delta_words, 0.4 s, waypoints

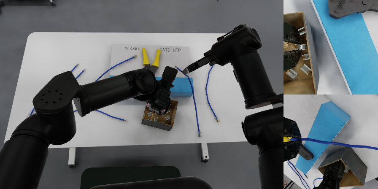R 226 724 428, -61 79 -4, -60 -49 -63, 4. L 117 844 299, 7 99 16, 92 0 -38, 12. Camera 862, 6 92 40, 100 -6 0

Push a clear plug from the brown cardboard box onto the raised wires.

R right 0 tipaway 0 close 4 L up 50 near 10 tipaway 0 close 12
